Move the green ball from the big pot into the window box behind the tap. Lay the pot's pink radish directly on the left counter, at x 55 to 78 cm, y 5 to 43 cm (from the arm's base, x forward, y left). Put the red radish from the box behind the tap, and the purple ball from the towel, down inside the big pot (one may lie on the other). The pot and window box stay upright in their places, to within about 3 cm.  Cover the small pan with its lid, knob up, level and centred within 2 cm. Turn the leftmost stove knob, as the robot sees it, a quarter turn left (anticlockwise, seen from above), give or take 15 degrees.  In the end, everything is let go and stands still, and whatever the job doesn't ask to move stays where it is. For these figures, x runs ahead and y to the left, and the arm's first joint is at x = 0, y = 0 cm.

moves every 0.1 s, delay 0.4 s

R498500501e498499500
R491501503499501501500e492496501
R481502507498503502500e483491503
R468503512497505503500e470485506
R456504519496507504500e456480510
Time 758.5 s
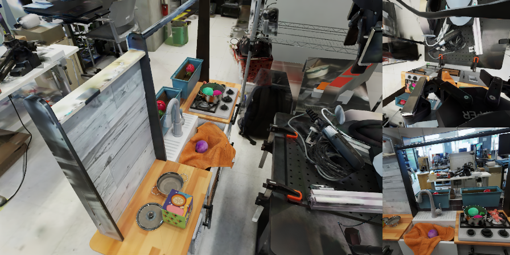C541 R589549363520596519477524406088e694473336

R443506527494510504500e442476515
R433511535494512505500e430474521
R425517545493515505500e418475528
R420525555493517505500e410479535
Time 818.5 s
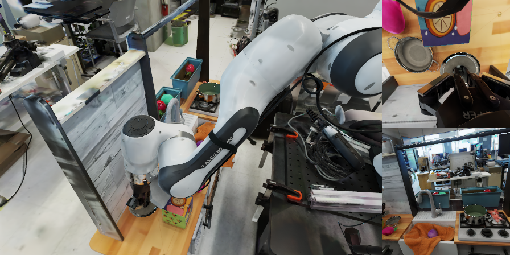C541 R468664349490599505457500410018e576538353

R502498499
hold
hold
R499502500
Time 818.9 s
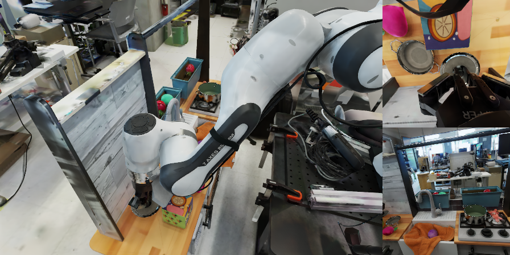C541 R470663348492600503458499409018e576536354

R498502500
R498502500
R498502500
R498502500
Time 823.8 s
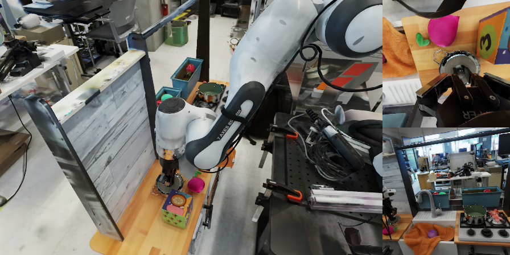C541 R486669372493600502457499409028e578527366

R502497500
R501497500
R500498499
hold
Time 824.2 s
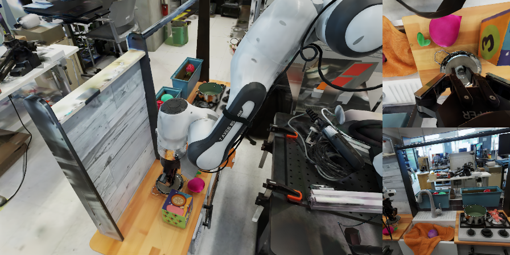C541 R487669373492600503458499409032e578527367

hold
hold
hold
hold
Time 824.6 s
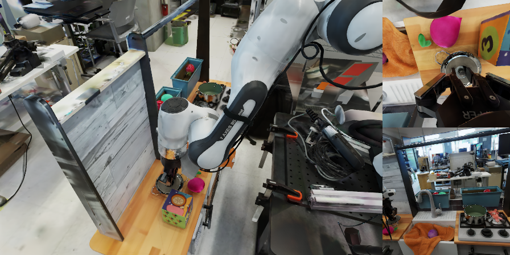C541 R487668373492600503458499409032e579526367

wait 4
R503487501
R507473501
R516459514501501502527
R525448527502502505527
R530452537502503506525
R533459540502504506515
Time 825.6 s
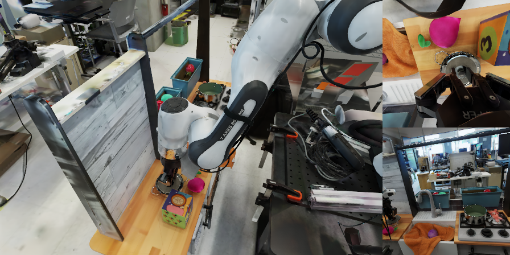C541 R487668372492600503457499410032e579524366

R533467539501504506505
R525478524500502504500
R523480523500502504500
R521479524501501505500
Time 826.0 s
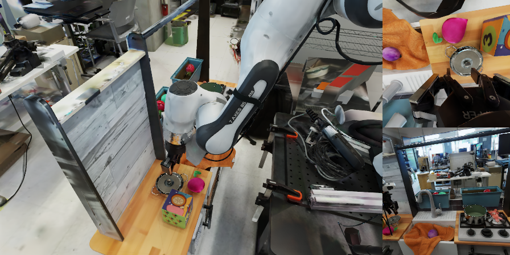C541 R491656380488599506455500411057e583514368

R521476530501501506500
R517480524501501505500
R517479526501501505500
R517477528501500505500
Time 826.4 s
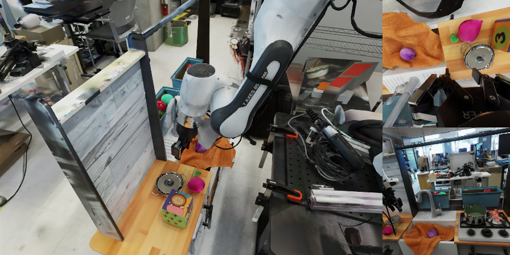C541 R498649390484598508452499412059e588505371

R519475532502500506500
R515480525501499505500
R514479528502499505500
R511477530502499505500
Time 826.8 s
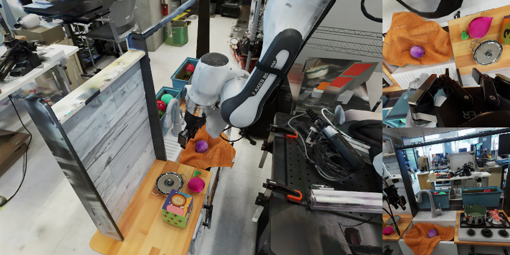C541 R502644399479597510448498414059e592499374

R510475536503500506500
R507480528502499505500
R504479531502498505500
R501479533501497505500
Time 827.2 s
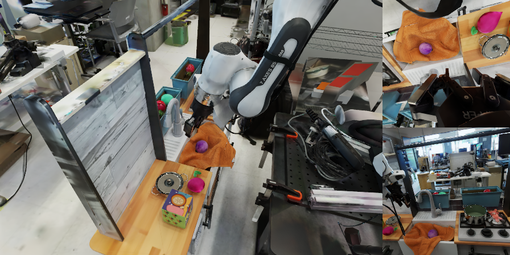C541 R507638408475596513446497416059e596495377

R498476537501496506500
R497481528501496505500
R492480531501496505500
R486480531501496505500
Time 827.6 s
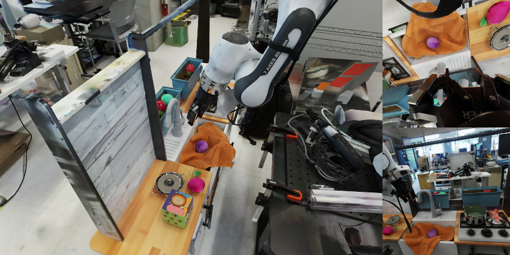C541 R509632419470594516443496418059e601492380

R480478537501496506500
R483483530501496505500
R481484533501496504500
R478485535500496504500
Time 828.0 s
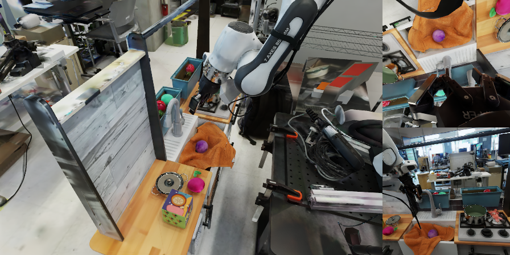C541 R510627427467593516444494418059e604491385

R474485539500496504500
R478490532500497503500
R471496532500497503500
R464500531499497502500
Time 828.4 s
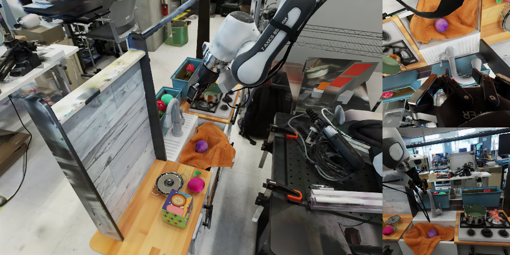C541 R507621436462591517445492417059e608491390

R456501533499497502500
R451506531499497501500
R451510527499498501500
R454514521498498501500
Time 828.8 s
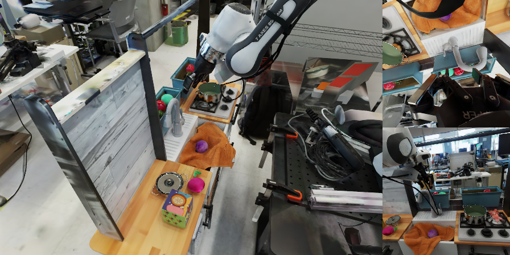C541 R502617445458589518445491417059e609493395

R458515516498498500500
R465513513498497500500
R469510511
R474508511
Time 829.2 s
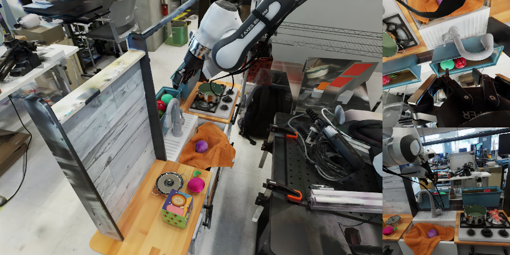C541 R492617452458589518446491417059e606500398

R477507510
R479507509
R481507508
R481506507
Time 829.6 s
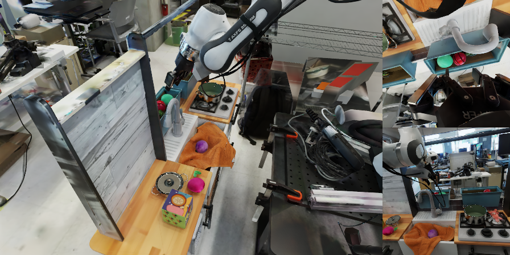C541 R484620454458589517446490416059e602507400

R482506507
R484505506
R487505506
R490504505
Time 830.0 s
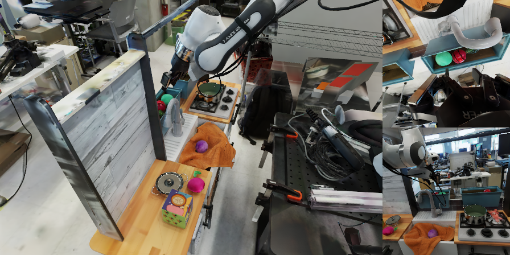C541 R481621456458589517446490416059e600511400

R492504505
R493503505
R494503505
R494502504
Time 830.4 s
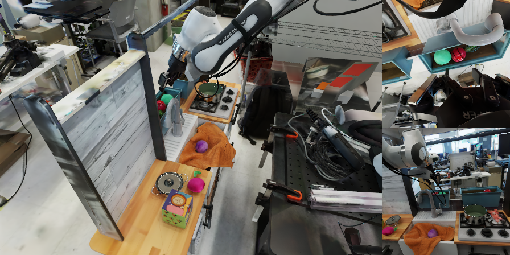C541 R478621456457589517446490416059e598513400

R495501503
R497500502
hold
hold
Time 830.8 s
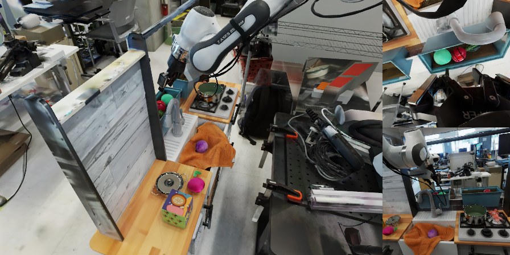C541 R477622457458589516447490416059e598515401

hold
R502499500
R502500499
R502500499
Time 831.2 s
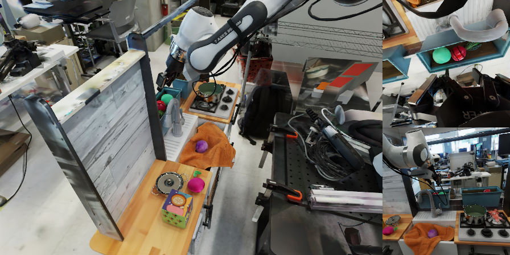C541 R476622457457589515448489415059e597517401

R501500498
R502500499
R502500499
R502500499
R502500499
R502500499
R502500499
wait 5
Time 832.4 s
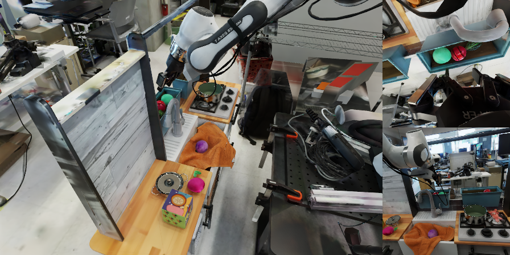C541 R476623457457589515448489415059e598517401

R495507498499500499500
R489517495497499499500
R482526493495499499500
R475532493494498499500
R473535497494499500500
R474535500495499501500
R478533503497500501500
R482531505
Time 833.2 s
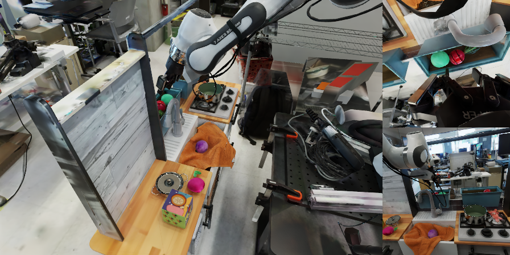C541 R476626455459590512448488415059e597519402

R485526505
R486522505
R488518505
R489515504
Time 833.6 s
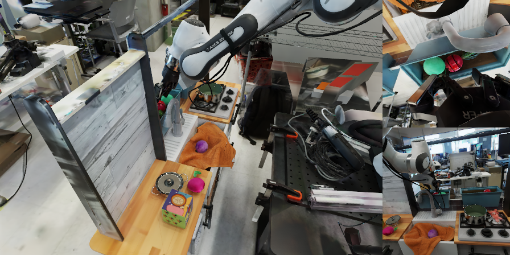C541 R472634453460591507449484415059e594528402

R490514504
R491514503
R491514503
R491515503
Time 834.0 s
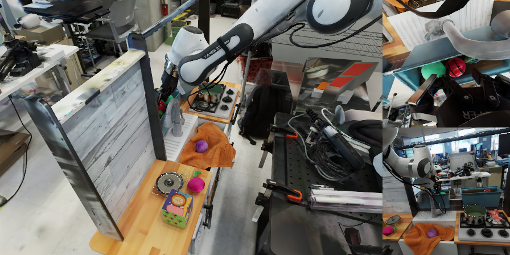C541 R471640454460591507449484415059e593534402

R492515503
R492515503
R492515503
R492515503
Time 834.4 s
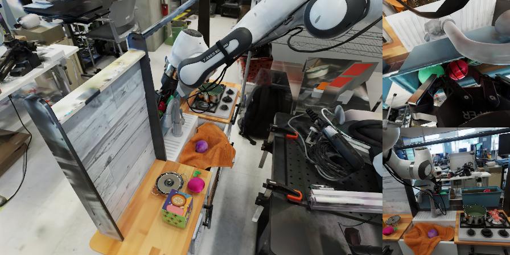C541 R471642454460591507449484416059e593537402

R492512503
R492509503
R492507502
R492505502
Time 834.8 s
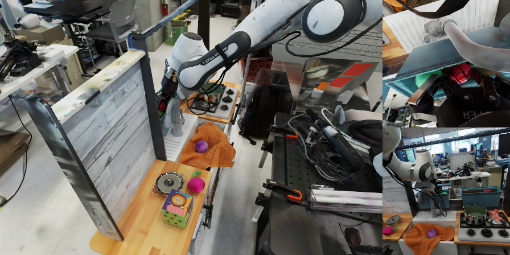C541 R471645454460591506449484416059e592540402

R493505502
R493505502
R494504503
R494501505
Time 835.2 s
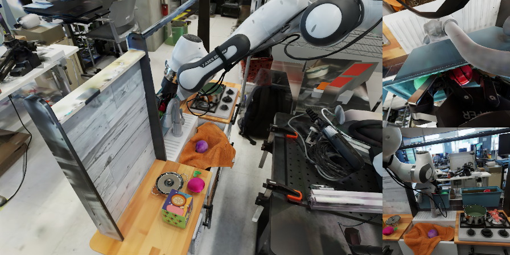C541 R470647454460591507449484416059e592541402

R496498506
R498496505
R499497504
R501498502
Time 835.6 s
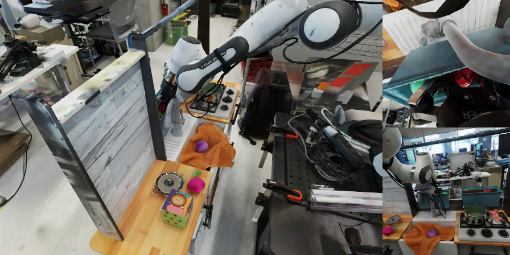C541 R469649453460591506449483415059e592544401

hold
hold
R502501499
R501500498
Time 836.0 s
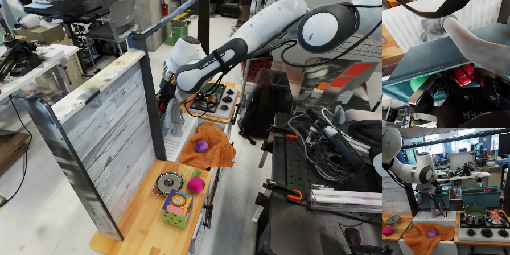C541 R468648455459591507449483416059e591545401

R501500498
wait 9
R501498501500500501494
R501499501500500501494
R501498501500500501489
R500498501500500501493
R499498500500500501460
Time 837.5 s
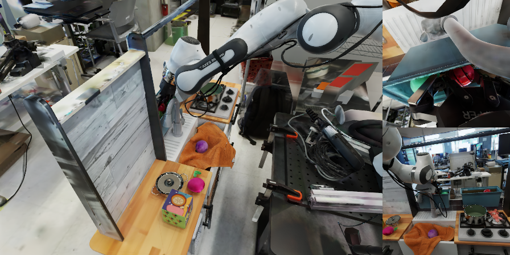C541 R468648454459591507449484415058e591545401

R499499500501500501460
R499499500500500501460
hold
hold
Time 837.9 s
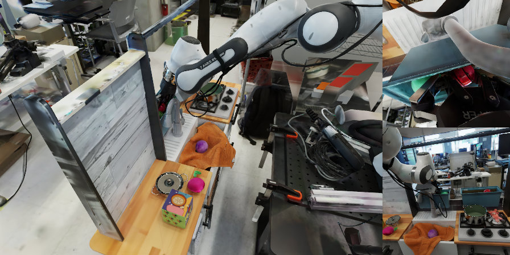C541 R469648455459591507449484415052e591545401

hold
hold
hold
hold
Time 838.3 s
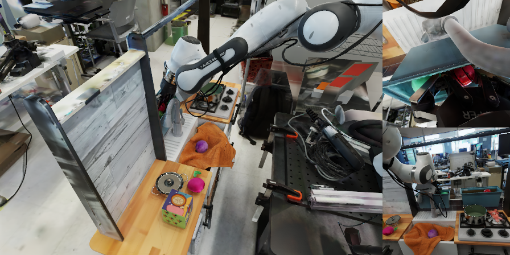C541 R469648455459591507449484415052e591544401

R500495499
R500489499
R501484499
R502481499
R504480498
R505480498
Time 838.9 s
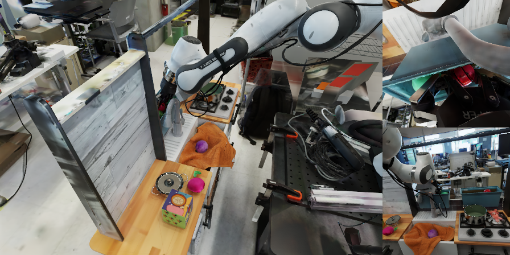C541 R469647455459591507449483415052e591544401

R507476499501500500490
R509471500503501500490
R514459504506502500490
R520448508509503500490
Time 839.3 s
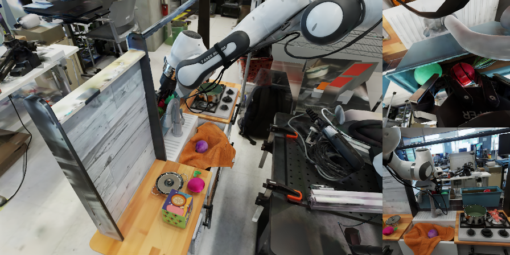C541 R469642455458591507450484415052e592539402

R523448509510504499490
R525451508510504498490
R520468503507503498490
R514484498504502498490
